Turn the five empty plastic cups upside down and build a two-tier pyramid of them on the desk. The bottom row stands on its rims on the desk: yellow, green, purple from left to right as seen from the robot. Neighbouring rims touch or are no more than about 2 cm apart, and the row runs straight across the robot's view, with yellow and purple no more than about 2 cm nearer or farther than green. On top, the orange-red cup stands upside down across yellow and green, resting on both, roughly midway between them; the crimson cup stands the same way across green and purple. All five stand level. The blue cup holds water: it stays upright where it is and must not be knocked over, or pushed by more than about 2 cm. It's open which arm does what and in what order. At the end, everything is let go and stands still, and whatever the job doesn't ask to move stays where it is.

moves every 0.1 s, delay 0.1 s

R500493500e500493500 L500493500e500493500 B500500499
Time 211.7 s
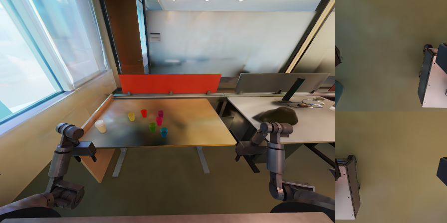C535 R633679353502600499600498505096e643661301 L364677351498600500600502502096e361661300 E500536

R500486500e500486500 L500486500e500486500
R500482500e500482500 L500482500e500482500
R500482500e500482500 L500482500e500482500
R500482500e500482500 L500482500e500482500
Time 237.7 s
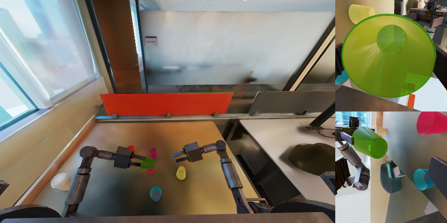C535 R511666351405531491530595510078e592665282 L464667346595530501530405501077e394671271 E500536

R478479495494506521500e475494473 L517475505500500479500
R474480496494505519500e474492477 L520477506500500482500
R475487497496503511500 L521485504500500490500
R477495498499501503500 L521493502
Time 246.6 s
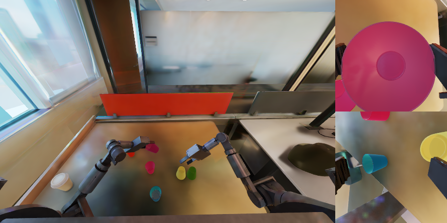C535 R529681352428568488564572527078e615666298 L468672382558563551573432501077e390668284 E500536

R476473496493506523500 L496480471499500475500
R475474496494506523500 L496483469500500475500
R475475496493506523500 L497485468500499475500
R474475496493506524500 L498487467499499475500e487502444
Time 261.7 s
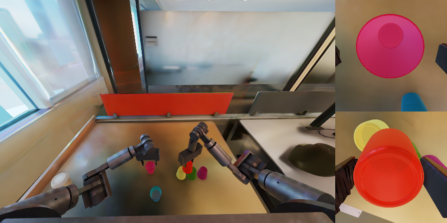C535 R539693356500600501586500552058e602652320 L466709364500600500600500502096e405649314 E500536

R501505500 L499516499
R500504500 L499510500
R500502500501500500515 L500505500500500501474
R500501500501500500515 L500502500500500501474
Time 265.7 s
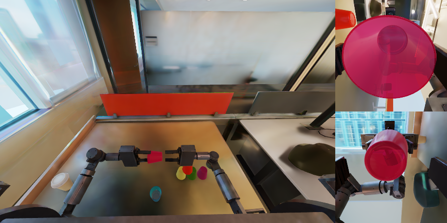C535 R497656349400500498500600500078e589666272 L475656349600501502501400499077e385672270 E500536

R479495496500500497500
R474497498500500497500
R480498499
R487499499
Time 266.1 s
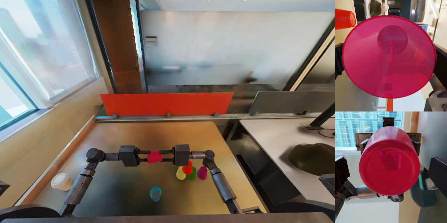C535 R488655348400505498505600500078e585665272 L475656349600501502501400500077e385672270 E500536

R493500500500500500473
R497500500500500500473
R499500500500500500490e506502503
R499499500500500500493e506502503
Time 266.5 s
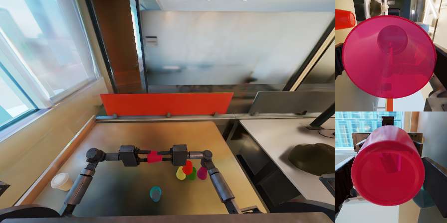C535 R486655348400505499505600500059e584664272 L475656349600501502501400500077e385672270 E500536

R500500499500499500493
R500499499499499500493
hold
hold
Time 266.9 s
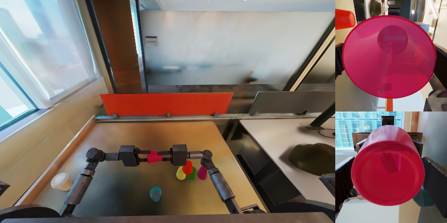C535 R486655348400505498505600500059e585665273 L475656349600501502501400500077e385672270 E500536

hold
hold
L499500500500501500520
L498500500500501500520
R511500500 L498500501501500500507
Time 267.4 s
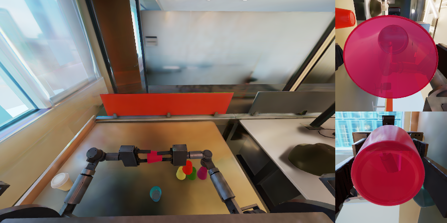C535 R486655348400505498505600500059e586665273 L475656349600501501501400500093e385672270 E500536

R522500500 L498500500
R538500501 L496500500
R551499501 L494500500
R556499501502499493490 L493500500
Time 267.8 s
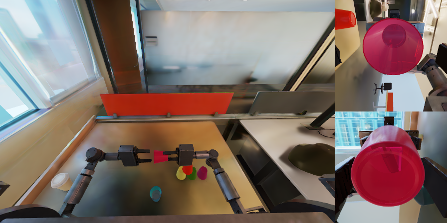C535 R498654348400504497504600500059e592667274 L474656349600501502501400499096e384672270 E500536

R556498502504497487490 L492500500
R548497503506495481490 L490500500
R540496503507494477490 L489500500
R537493504507494477490 L488500500
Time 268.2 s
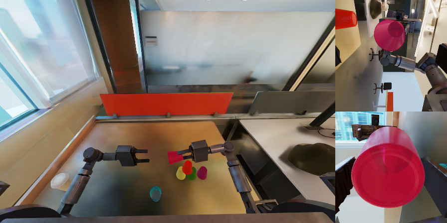C535 R520653348404527492527596507059e606669284 L470656349600501502501400499096e381673270 E500536

R537492505507494477490 L487500500
R537490505507494476490 L486500500
R536489506507494476490 L485500500
R536487507508494477490 L483500500
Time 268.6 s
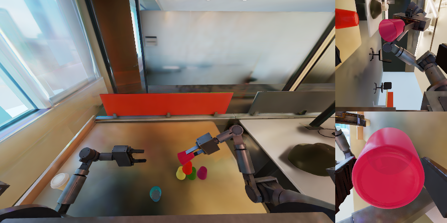C535 R536650349421560487557579520058e614662306 L465656349600501502501400499096e378673270 E500536

R535486508507493477490 L483500500
R535489509507493477490e499467545 L484500500
R535491510507494477490e501468539 L484500500
R527508509507494477490 L485500500
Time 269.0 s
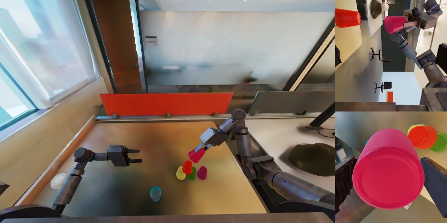C535 R551646352449585488578552535058e616650326 L458656348600501502501400499096e374673269 E500536

R520524509507494477504 L487500500
R513532506506493476500 L489500500
R507535504506493476490 L489500500
R503545502506494481490 L490500500
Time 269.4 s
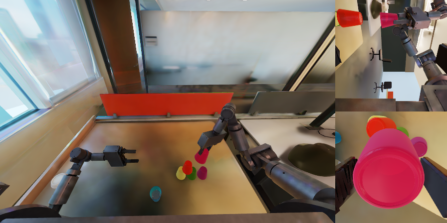C535 R559657355483598495587518547058e617644333 L452656348600501502501400499096e371673269 E500536

R502554501504495485504 L492500500e500500499
R503556499501498492500 L493500500e501500499
R501553499500500498490 L494499500
R502540499 L495499500
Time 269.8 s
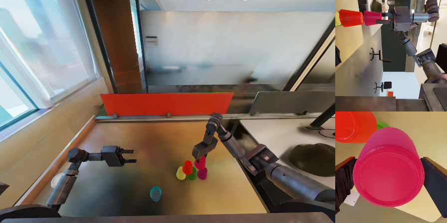C535 R559679356500600500586500551058e619648329 L449656348600501502501400499096e370673269 E500536

R502528498500500500504 L496500500
R501514499 L498500500
R501503499500500500490
hold
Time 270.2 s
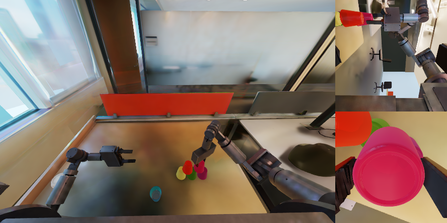C535 R560689355500600500586500551058e622652325 L448656348600501502501400499096e369673269 E500536

R500500500500500500504
R501507502501500499500
R502514503501500499490
R502515501
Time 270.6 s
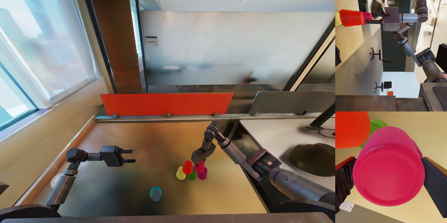C535 R560691356500600501586499551058e623653324 L448656348600501501501400499096e369673269 E500536

R502513500500500500504
R501507499500500500515
R500503499500500499515
R500501500500500500505
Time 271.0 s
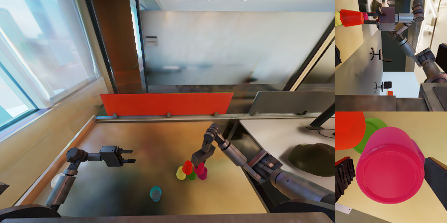C535 R560696356501600501586499551070e624654322 L448656348600501501501400499096e369673269 E500536

hold
hold
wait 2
R500488500
R500477500
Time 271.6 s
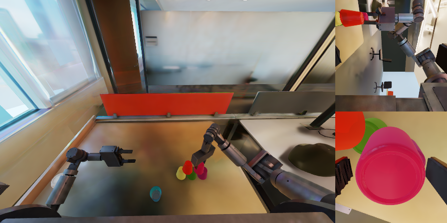C535 R560695356501600501586499551072e624653323 L448656348600501501501400499096e369673269 E500536

R499464501
R499454501
R498461501
R499472501
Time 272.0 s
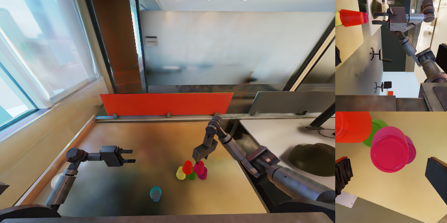C535 R561680356501600500586499551072e620649328 L448656348600501501501400499096e369673269 E500536

R500486501
R499497501
hold
hold
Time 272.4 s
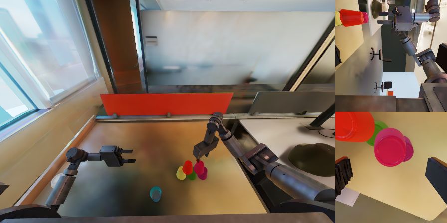C535 R560675356500600501586499551072e618647330 L448656348600501501501400499096e369673269 E500536

hold
hold
hold
hold
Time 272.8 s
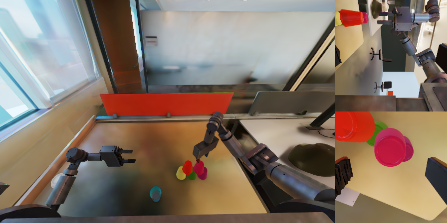C535 R560675356500600501586499551072e618647330 L448656348600501501501400499096e369673269 E500536

hold
hold
hold
hold
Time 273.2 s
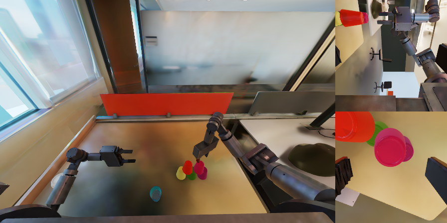C535 R560675356500600501586499551072e618647330 L448656348600501501501400499096e369673269 E500536

hold
hold
hold
hold
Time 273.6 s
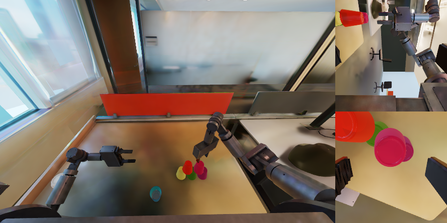C535 R560675356500600501586499551072e618647330 L448656348600501501501400499096e369673269 E500536

done
